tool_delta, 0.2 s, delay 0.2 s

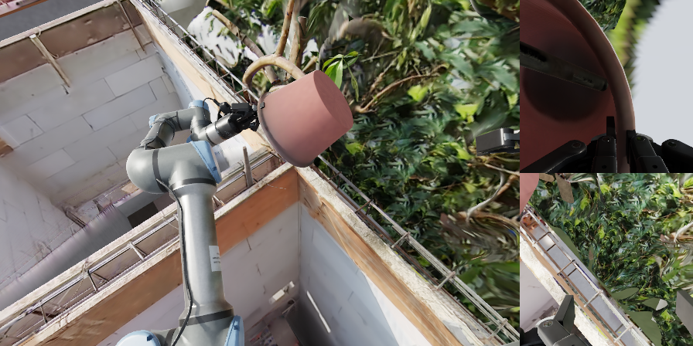R 393 447 331, 6 89 46, 100 -2 -9, 88. L -57 643 705, 86 -51 0, -51 -86 1, 9. Camera 857, -8 82 57, 99 10 0

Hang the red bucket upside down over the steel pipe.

L500500500500500500513
